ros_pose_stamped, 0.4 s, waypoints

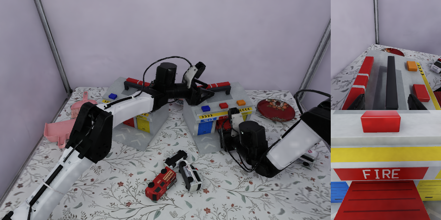R 432 -178 54, 92 20 -33, 22 -97 4, 54. L 527 -102 173, 29 -94 -17, -96 -29 1, 51. Camera -173 39 657, 77 2 -64, 2 -100 -1
right_pose: {position: {x: 0.4317, y: -0.1775, z: 0.0538}, orientation: {x: -0.809, y: -0.103, z: -0.576, w: 0.049}}
right_gripper: {position: 0.0539}
left_pose: {position: {x: 0.5269, y: -0.1015, z: 0.1731}, orientation: {x: 0.617, y: -0.450, z: 0.516, w: 0.388}}
left_gripper: {position: 0.0509}

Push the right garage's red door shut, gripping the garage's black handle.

right_pose: {position: {x: 0.4282, y: -0.1737, z: 0.0542}, orientation: {x: -0.809, y: -0.110, z: -0.575, w: 0.060}}
right_gripper: {position: 0.0543}
left_pose: {position: {x: 0.5248, y: -0.1059, z: 0.1701}, orientation: {x: 0.619, y: -0.453, z: 0.514, w: 0.384}}
left_gripper: {position: 0.0501}
